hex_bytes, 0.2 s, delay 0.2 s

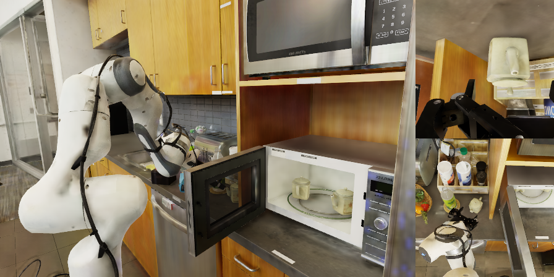R 51 418 1098, 82 57 9, -11 0 99, 86. Camera 504, -1 19 98, 100 4 0

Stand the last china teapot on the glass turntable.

80080080080080080000C
